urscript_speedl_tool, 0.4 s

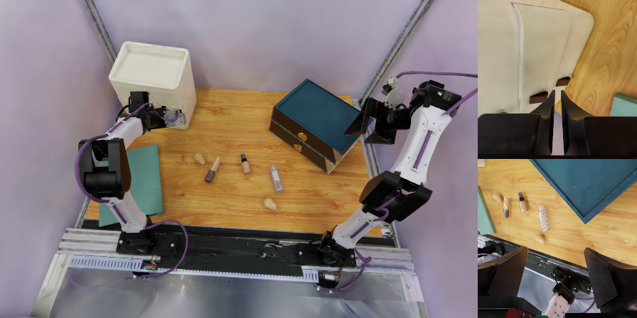R 392 647 475, -42 77 47, 88 48 1, 85. L -299 822 671, 25 70 67, 13 66 -74, 6. Camera 949, 2 86 51, 100 -3 0

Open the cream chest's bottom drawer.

speedl(in_tool([0.000, 0.000, 0.000, 0.00, 0.00, 0.00]), a=5) # right
rq_move(1) # right
speedl(in_tool([-0.034, 0.017, 0.008, 0.31, 0.09, -0.65]), a=5) # left
rq_move(116) # left
